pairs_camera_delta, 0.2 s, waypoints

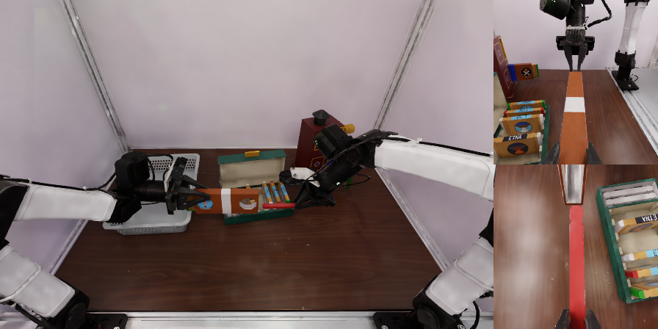R 144 107 645, -58 63 51, 0 -63 77, 12. L -108 77 616, 100 6 5, 1 63 -78, 21. Camera 659, 0 -77 -63

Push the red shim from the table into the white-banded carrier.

R: position x=-9 y=+1 z=+1 rotation rx=-0.5 ry=+0.2 rz=+0.3 grip=-12 | L: position x=-1 y=+2 z=+4 rotation rx=+0.0 ry=+0.6 rz=-1.4 grip=-21
